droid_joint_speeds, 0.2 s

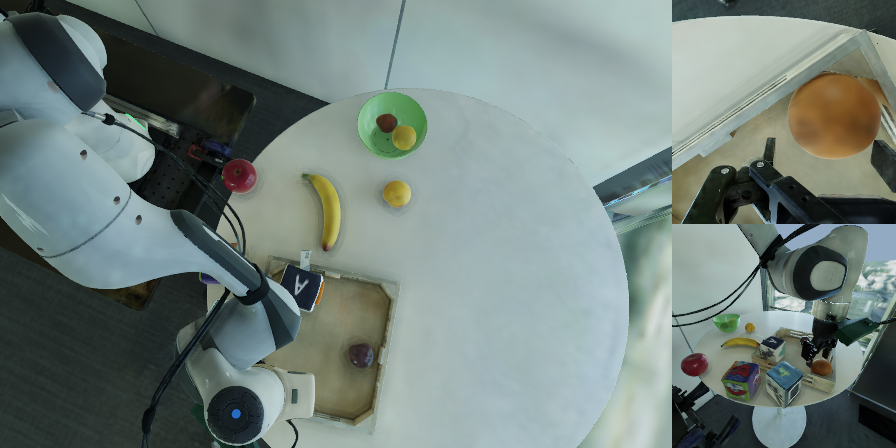R joints -22 28 -8 -111 6 138 -100, 546 -306 55, 0 0 -100, -92 40 0, 80. Camera 610 -154 977, -8 19 -98, 92 40 0

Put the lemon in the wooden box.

[0.07, -0.30, 0.02, -0.11, 0.05, -0.19, 0.21, 0.17]
